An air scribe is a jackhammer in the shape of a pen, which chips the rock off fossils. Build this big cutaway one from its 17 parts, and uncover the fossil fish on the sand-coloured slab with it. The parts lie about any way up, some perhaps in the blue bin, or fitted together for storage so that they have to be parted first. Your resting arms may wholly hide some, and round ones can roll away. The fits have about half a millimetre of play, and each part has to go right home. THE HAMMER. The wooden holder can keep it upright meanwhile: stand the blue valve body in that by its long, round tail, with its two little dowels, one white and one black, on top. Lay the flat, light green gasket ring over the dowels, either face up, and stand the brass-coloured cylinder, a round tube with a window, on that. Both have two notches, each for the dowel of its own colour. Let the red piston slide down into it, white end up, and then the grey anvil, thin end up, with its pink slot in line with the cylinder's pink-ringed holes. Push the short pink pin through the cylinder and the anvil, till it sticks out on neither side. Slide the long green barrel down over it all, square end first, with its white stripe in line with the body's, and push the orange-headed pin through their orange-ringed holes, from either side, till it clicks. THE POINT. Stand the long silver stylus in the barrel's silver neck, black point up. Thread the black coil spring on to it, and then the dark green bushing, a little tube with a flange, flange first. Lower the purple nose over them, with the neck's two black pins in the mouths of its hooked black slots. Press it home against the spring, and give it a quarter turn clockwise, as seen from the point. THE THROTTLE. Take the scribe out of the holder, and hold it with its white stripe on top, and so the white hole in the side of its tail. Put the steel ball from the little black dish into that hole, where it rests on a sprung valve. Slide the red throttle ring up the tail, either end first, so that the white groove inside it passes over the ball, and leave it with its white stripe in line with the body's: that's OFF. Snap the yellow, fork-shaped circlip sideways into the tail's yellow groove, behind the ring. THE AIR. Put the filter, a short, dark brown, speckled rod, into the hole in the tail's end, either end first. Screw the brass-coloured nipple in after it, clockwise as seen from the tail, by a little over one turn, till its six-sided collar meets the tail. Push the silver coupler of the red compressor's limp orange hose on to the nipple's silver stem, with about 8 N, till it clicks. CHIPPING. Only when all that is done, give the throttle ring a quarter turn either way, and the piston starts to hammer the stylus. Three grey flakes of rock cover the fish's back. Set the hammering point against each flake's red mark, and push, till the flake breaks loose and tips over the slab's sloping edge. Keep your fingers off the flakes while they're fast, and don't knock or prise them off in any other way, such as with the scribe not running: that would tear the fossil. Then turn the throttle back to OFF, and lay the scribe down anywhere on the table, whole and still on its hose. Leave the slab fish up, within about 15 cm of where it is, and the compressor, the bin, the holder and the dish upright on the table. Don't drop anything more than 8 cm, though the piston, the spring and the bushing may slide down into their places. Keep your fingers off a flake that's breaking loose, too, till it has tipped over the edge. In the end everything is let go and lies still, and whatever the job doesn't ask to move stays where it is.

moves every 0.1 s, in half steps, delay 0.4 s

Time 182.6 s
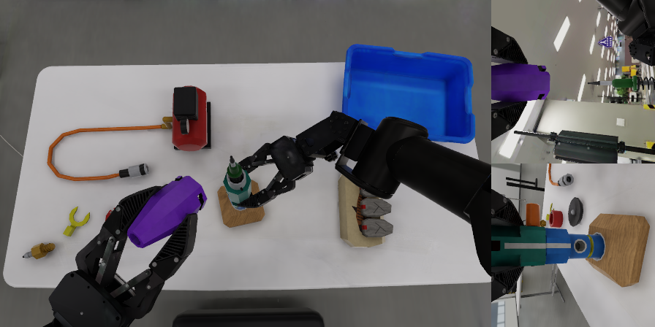C575 R489673280421551464541500409046e573590245 L478593264560480577421501562043e367586179

R500500504
R500500504
R500500504
R500500504
R500500504 L504502506492498503490
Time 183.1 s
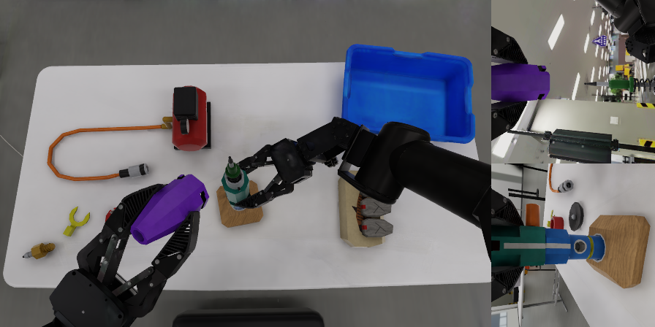C575 R489673280420550466539500408046e574589244 L478593264560481578421501561043e367585178

R500500504 L507504512486496507490
R500500504 L515500519479494513490
R500500504 L520500525471490518490
R500500504 L525490520473492518490
R500500504 L523488521477494516490
R500500504 L524490526475494518490
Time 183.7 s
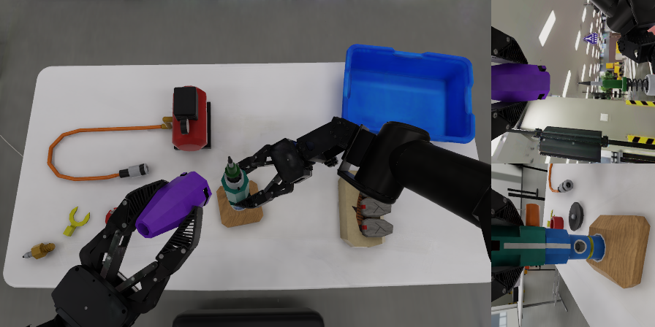C575 R489673280420550466539500408046e574589244 L479596268558495582419504558043e368583181

R500500504 L524494530469492520490
R500500504 L526492534467490522490
R500500504 L527492538466488524490
R500500504 L529496542462488525490
R500500504 L529498546458488527490
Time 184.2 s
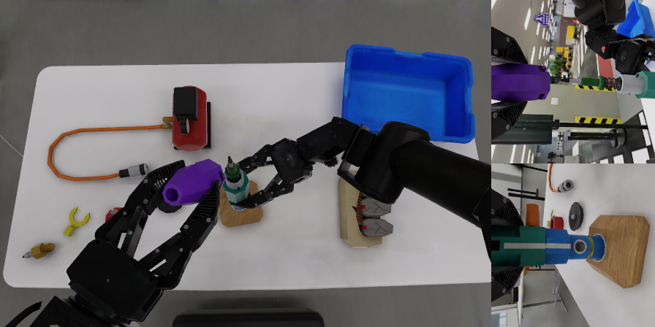C575 R489673280420550466539500408046e574589244 L484598273550526582414506550043e371575196

R500500504 L522512537467490520490
R500500504 L518522529481492513490
R500500504 L505554514488494507490e528494524
R500500504 L502568506e507514514
R500500504 L498574498
